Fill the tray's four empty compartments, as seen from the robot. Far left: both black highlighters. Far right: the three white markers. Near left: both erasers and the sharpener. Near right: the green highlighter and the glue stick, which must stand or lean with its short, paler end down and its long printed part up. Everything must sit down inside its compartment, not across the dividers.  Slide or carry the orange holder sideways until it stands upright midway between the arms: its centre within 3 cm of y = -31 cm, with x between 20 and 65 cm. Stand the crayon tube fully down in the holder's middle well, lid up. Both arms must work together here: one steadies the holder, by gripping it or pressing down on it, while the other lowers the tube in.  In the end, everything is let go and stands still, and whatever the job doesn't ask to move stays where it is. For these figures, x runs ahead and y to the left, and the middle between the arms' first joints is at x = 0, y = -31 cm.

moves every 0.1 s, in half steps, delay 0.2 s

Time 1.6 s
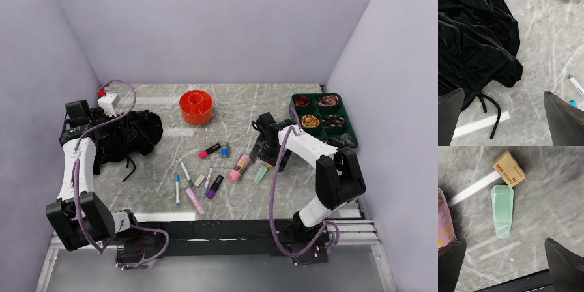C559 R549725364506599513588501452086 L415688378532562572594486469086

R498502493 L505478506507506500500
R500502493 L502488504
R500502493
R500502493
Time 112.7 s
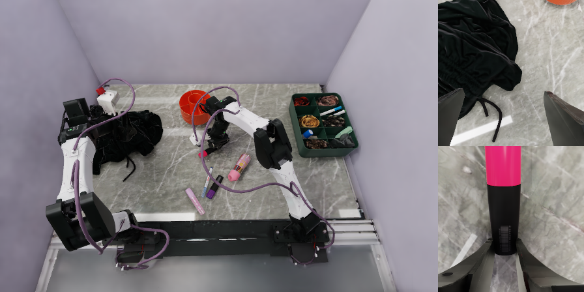C559 R499736384473593477440502580024 L416685379534559573593488466086

R500418500
R504452491
R509486484494500495490
R508500486494500495490
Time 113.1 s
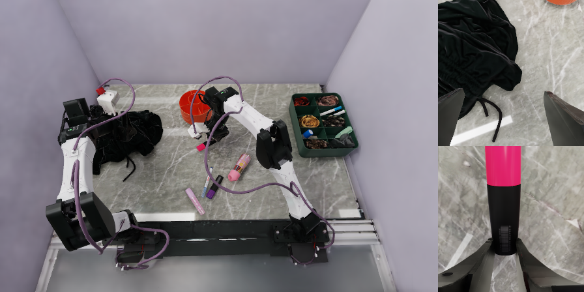C559 R497724386471593480440498580024 L416685379534559573593488466086

R503498492
R501498496
hold
hold
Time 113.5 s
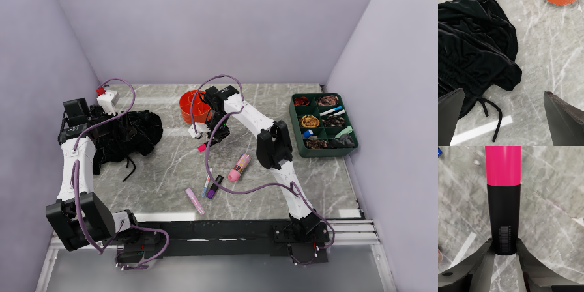C559 R498724385472593477440502580024 L416685379534559573593488466086

hold
R497504500
R498506499
R498506499
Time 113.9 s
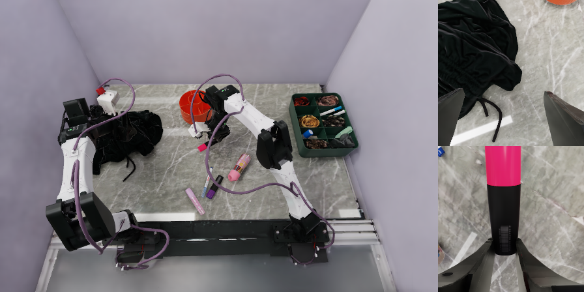C559 R498723385472593478440501580024 L416685379534559573593488466086

R498506499
R498506499
R498506499
R498506499
R498506499
R500506500
R500506500
R500506500
R500506500
R500506500
R500506500
R498506499
R501506498
R530494510504504495490
R560482520509506492490
R605466537515510486490
R639436558526514482490
R665408577536516482490
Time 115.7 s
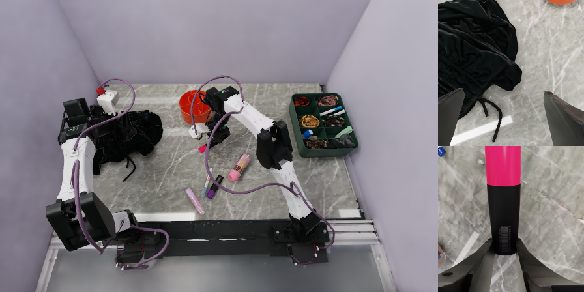C559 R502726384476594476441506581024 L416685379534559573593488466086

R671398582541516479490
R673410573539514475490
R673424566535512471490
R674434562531512469490
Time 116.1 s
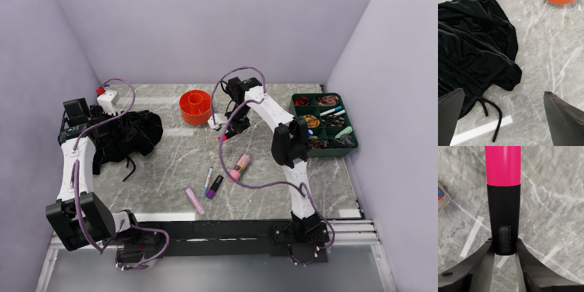C559 R526715396480598493451497587024 L416685379534559573593488466086

R677436561530512467490
R678434560530514467490
R681432559531514466490
R682430561532514464490
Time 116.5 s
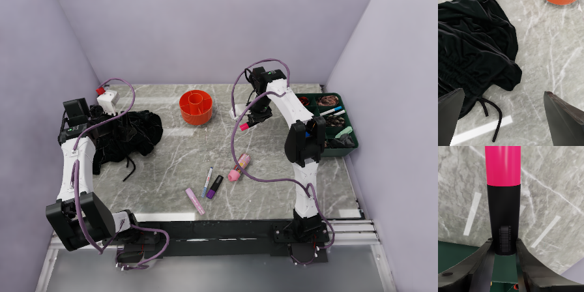C559 R549711405492600504458493591024 L416685379534559573593488466086

R682426565534514465490
R682424568535516464490
R681422572536516462490
R681432572533518463490
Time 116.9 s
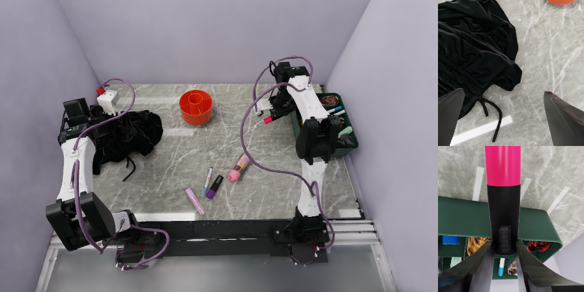C559 R574708413505599513466490593024 L416685379534559573593488466086

R681446569529518462490
R661474562521514466490
R641496552515510471490
R599518538509504479490
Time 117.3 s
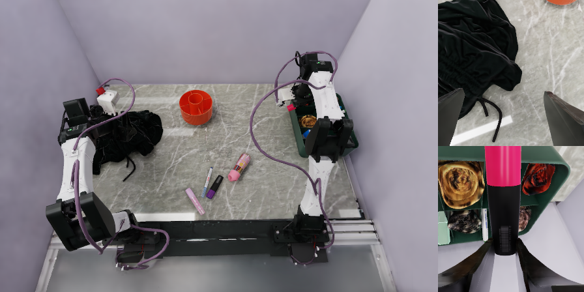C559 R599701423520595526474480594024 L416685379534559573593488466086

R565528530508500483490
R536536522508500486490
R523550513505500486490
R518550509506502489490
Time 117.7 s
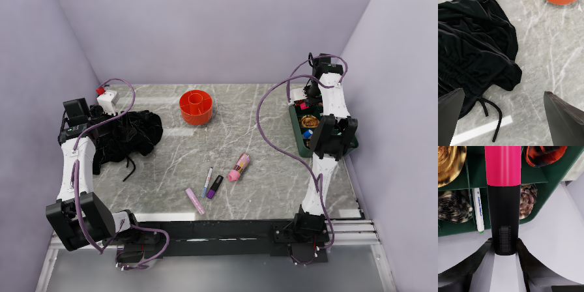C559 R610708427524593526475480595024 L416685379534559573593488466086

R515536514510502487490
R509522517512502487490
R505520516512500487490
R502512514512500487490
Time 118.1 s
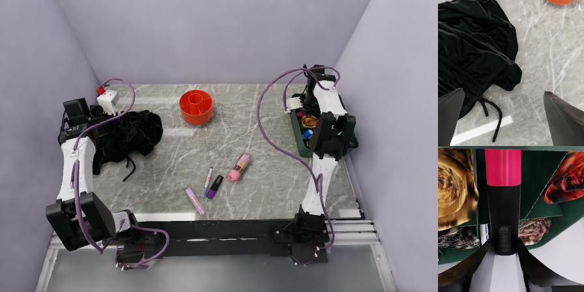C559 R609721426524594524475483595024 L416685379534559573593488466086

R500506513511502488490
R503496512511502488490
R506490512513504490490
R510488507510504490490
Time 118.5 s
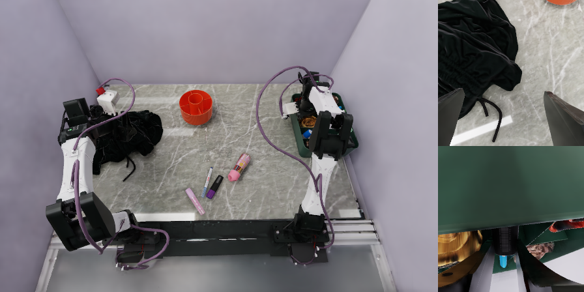C559 R607727427524594525473482595024 L416685379534559573593488466086

R510486503507504490490
R507480500506504492490
R508480499505504494490
R508480499503504492490
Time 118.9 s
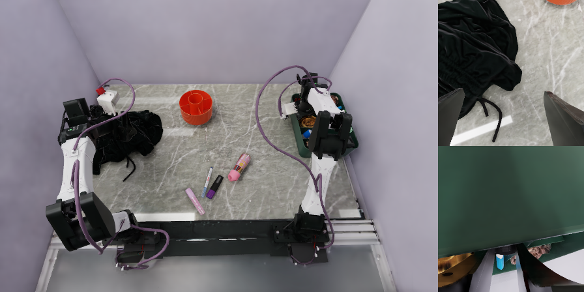C559 R608728428526593527473480594024 L416685379534559573593488466086

R507480498503502492490
R507480498503502492490
R510482497505502494490
R508482499
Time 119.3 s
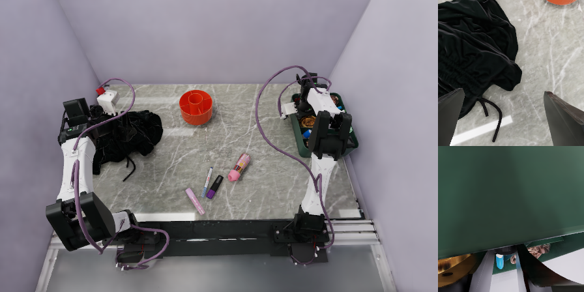C559 R607728428527592527473480594024 L416685379534559573593488466086

R507484500
R505486504
R504488505
R502492504
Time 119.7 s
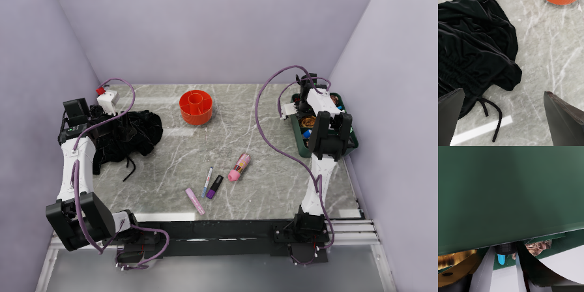C559 R608727427529592528473480594024 L416685379534559573593488466086

R502494504
R502498501
hold
hold
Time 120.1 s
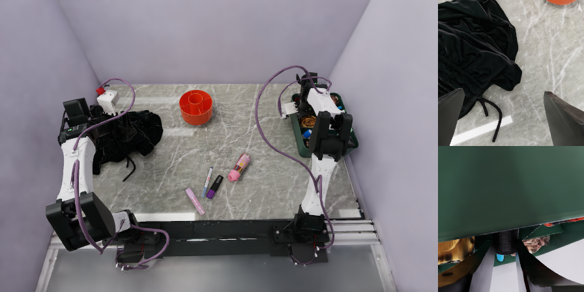C559 R608726428529591529473479594024 L416685379534559573593488466086

hold
R501502498499500502514
R501502498499500502512
R501502498499500502511
hold
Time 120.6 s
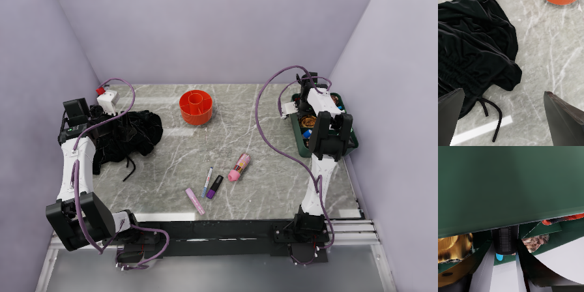C559 R608725428529591529473479594035 L416685379534559573593488466086

hold
hold
hold
hold
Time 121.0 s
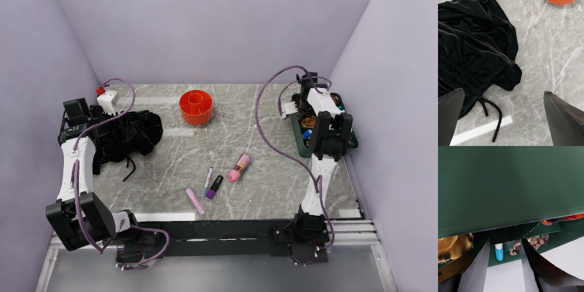C559 R608725428529591529473479594036 L416685379534559573593488466086

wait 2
R492472494497498500500
R481442488496496502500
R445430463494486505500
R410424439494476511500
R371442415490468513500
R348474399482462517500
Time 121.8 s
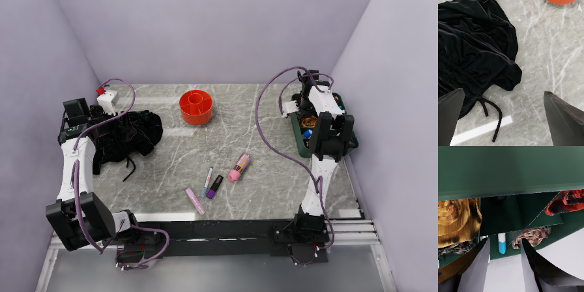C559 R606717424527592528472480594036 L416685379534559573593488466086

R345502397476460515500
R350518394474460515500
R357522391472462514500
R358516390473462512500
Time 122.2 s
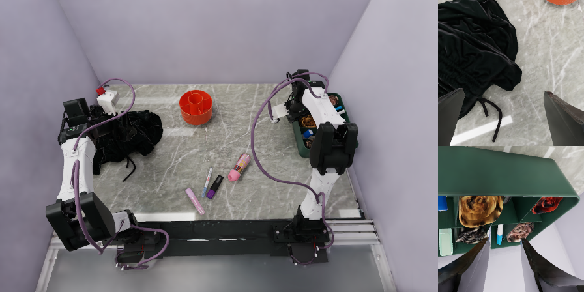C559 R583710409516595528456482588036 L416685379534559573593488466086

R357514391473464512500
R357518387472464511500
R360526384470468510500
R364532379468470509500
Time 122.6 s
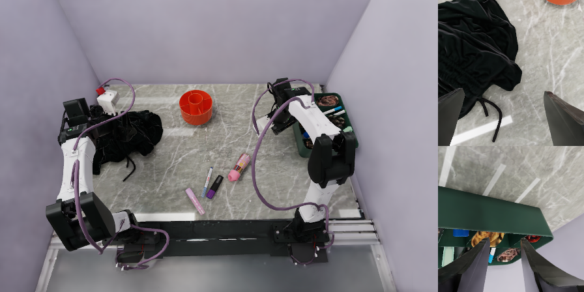C559 R562708394505597522440486579036 L416685379534559573593488466086

R366536378467470507500
R369538378467472507500
R372542378466472505500
R375544377468474503500
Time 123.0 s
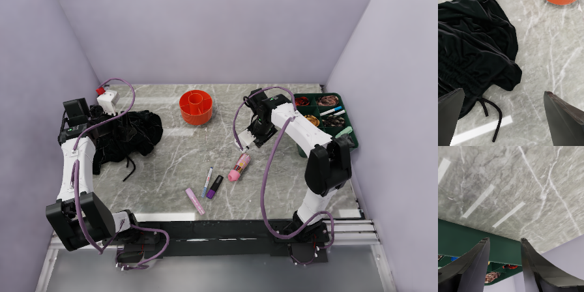C559 R540709379497599512427490567036 L416685379534559573593488466086

R375546377466474502500
R375552380466474499500
R385560390465476496500
R390560404468480496500
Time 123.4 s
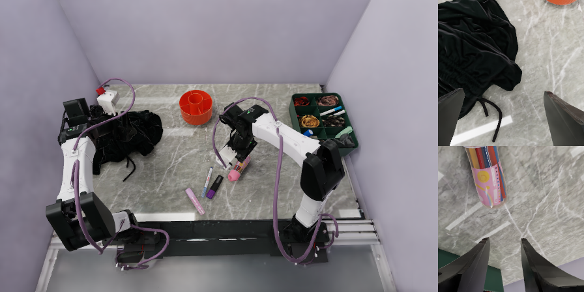C559 R520711361493600501417493555036 L416685379534559573593488466086

R413558426474484498500
R434560442477488497500
R459562461480490497500
R470564477484492498500
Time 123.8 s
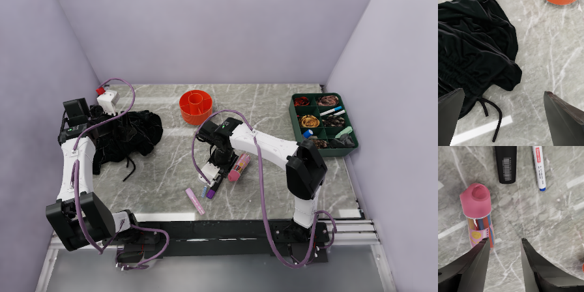C559 R507717349494599490411500545036 L416685379534559573593488466086

R478550486488494499500
R485540486491494498500
R489534484491494496500
R493536482491494496500
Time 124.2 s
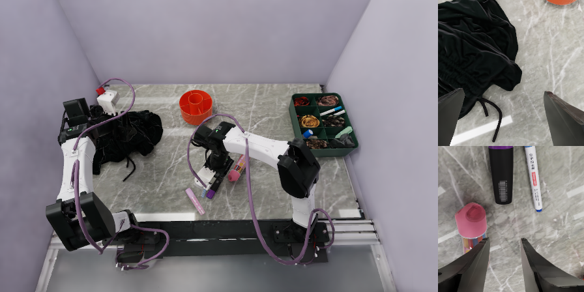C559 R504720348493599487411500545036 L416685379534559573593488466086

R495536481489494494500
R495534481489494494500
R496532482491496496500
R500522487494496495500
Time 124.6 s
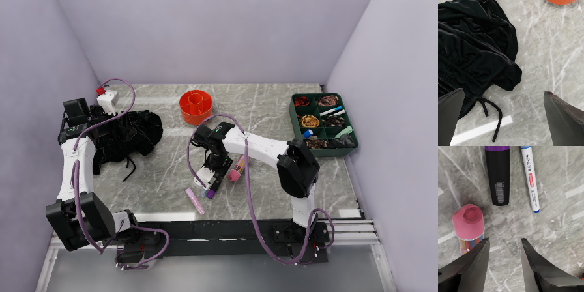C559 R503722348494599485410501544036 L416685379534559573593488466086

R500510493
R502502497
hold
hold
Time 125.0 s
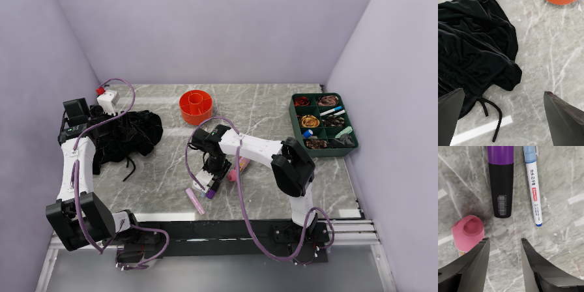C559 R503724346495598483410503542036 L416685379534559573593488466086

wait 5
R503518492500502500516
R502534487502504501516
R501550486503506502512
R492546491506508505500
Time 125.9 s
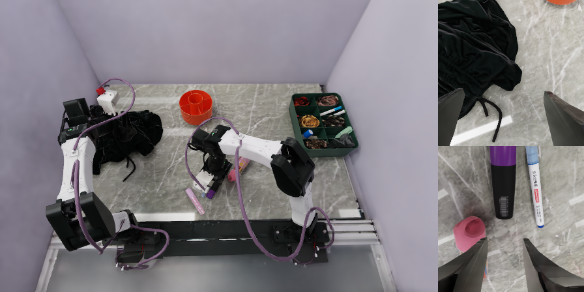C559 R504727345497598481409506542051 L416685379534559573593488466086

R483528502508508509500
R482522511508508509500
R485520514510508507500
R489522512506508505500
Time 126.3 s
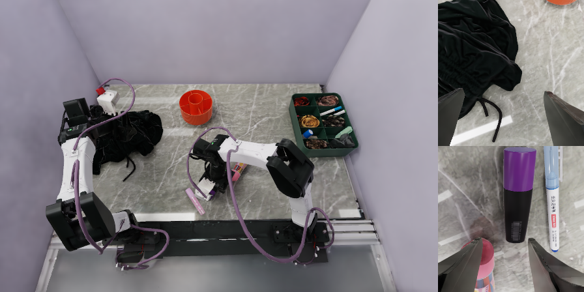C559 R505733342498598482410506543051 L416685379534559573593488466086

R493518510505506504500
R494518511505506504500
R494516511505504504500
R496516512505504504500
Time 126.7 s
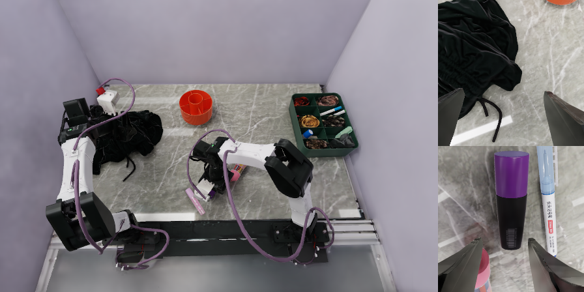C559 R504736342496598483410504544051 L416685379534559573593488466086

R495516514505504504500
R496516515504504501500
R496512515504504501500
R498508513504504501500
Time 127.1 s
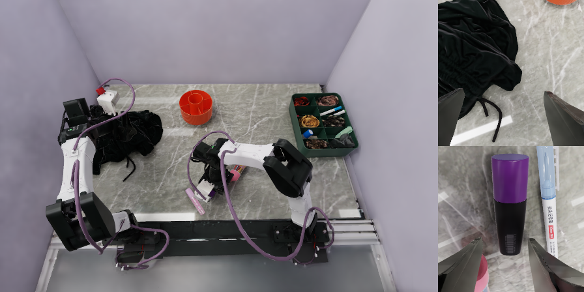C559 R504738342496598483410504544051 L416685379534559573593488466086

R496502515505504504500
R496500515505504504500
R498500513505504504500
R498500513505504504500
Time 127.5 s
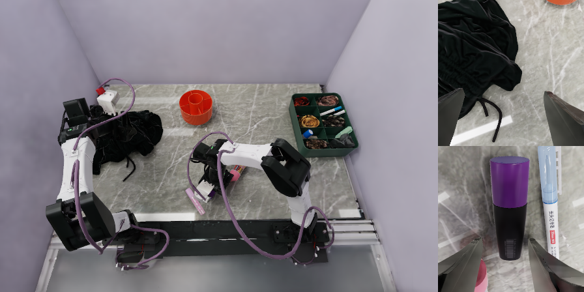C559 R504739342496598482410504544051 L416685379534559573593488466086

R499500512504504501500
R502498511
R503498510
R502498507
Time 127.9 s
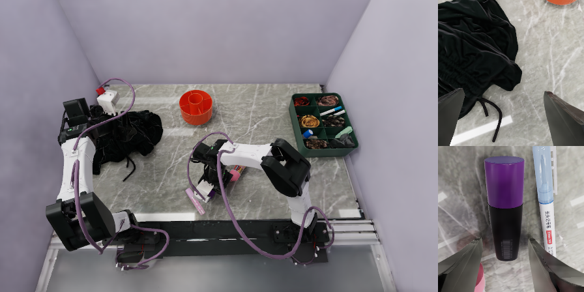C559 R503739343495598483410503544051 L416685379534559573593488466086

R501498506
R502498504
hold
hold
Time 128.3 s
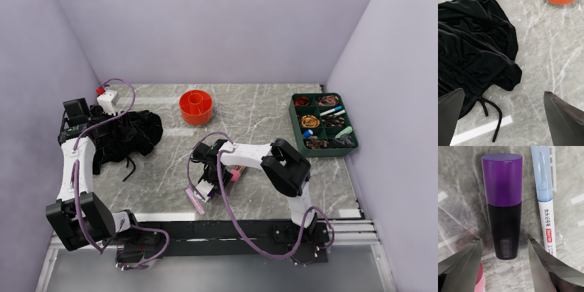C559 R503739343495599484411503545051 L416685379534559573593488466086

hold
R497498500499500502460
R497498500499500502460
R497498500500500503460
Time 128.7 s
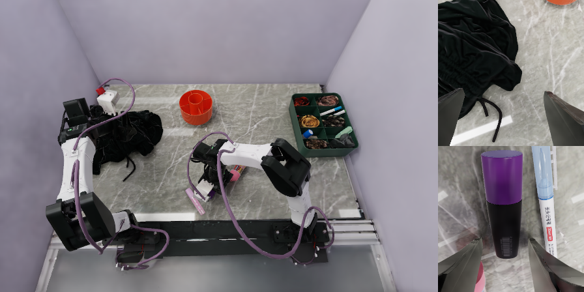C559 R503739343495599485411503545040 L416685379534559573593488466086

R498498499499500502475
R497498498499500502475
R498498499499500502475
R498478499
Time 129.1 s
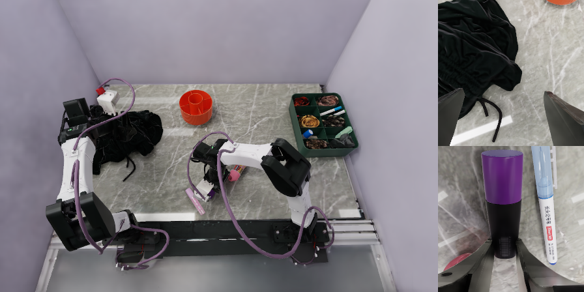C559 R503739344495599485411503545025 L416685379534559573593488466086

R498458499
R498424499
R494390501
R492400501
R497426498
R506462492
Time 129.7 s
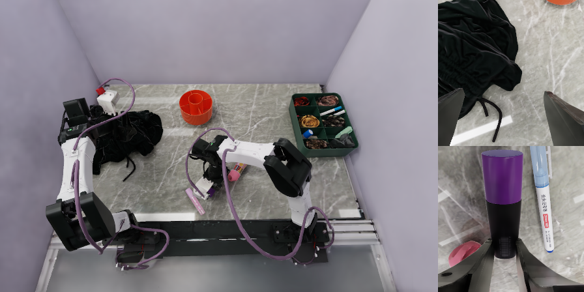C559 R502730345495599485411502545025 L416685379534559573593488466086

R509480492
R504482495
R497482498
R493482500
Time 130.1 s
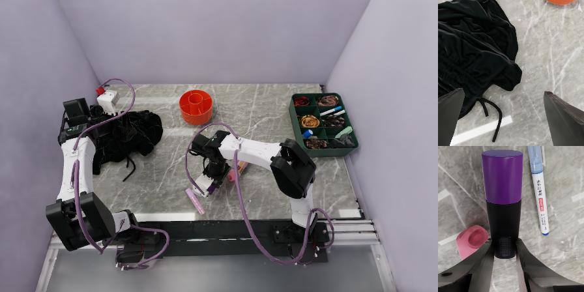C559 R504727343497599484411505545025 L416685379534559573593488466086

R492484501
R493490502
R497498500
hold
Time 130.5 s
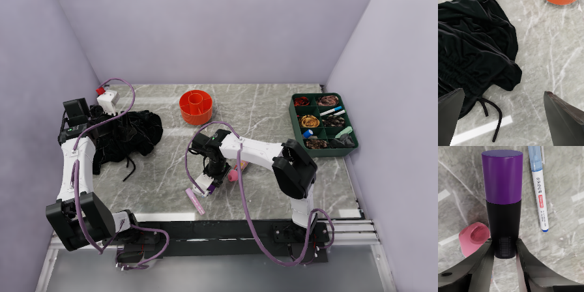C559 R503725344495599484411503545025 L416685379534559573593488466086

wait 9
R525492519506506499490
R553482540508512499490
R592468567515520496490
R621456585521526496490
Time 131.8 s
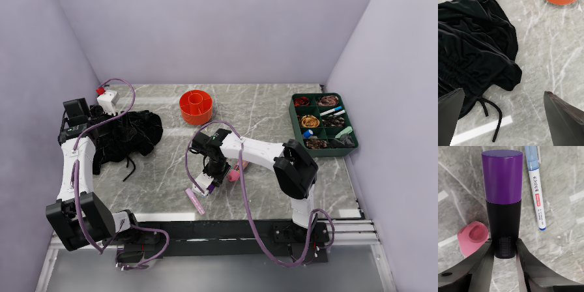C559 R504724345493599485412501547025 L416685379534559573593488466086

R639452595526526492490
R646456596526526489490
R649462595524524485490
R651466592521524483490
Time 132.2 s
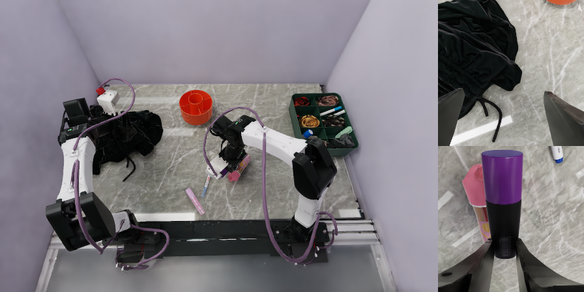C559 R521716361489599497423493563025 L416685379534559573593488466086

R651468589520524480490
R648466590520524480490
R644460594523524480490
R643452603525524481490
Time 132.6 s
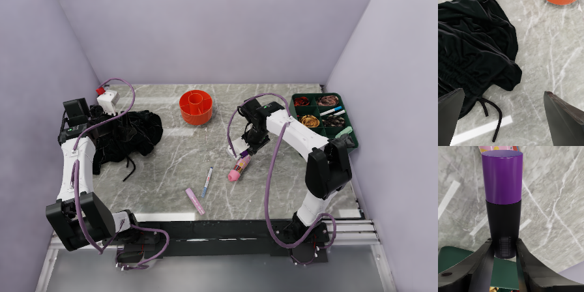C559 R544713376494600507436491576025 L416685379534559573593488466086

R642454608525524481490
R643464609521526479490
R646482606515526476490
R646490606514528475490
